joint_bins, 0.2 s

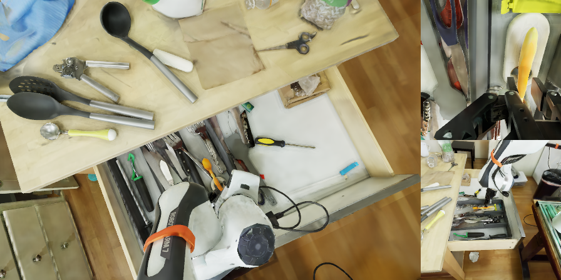R joints 0 31 -14 -131 73 167 -92, 504 -180 -135, 27 3 -96, -16 99 -1, 25. Camera 533 -155 622, 15 -5 -99, -32 -95 0

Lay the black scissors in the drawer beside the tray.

133 112 114 123 108 121 142 70
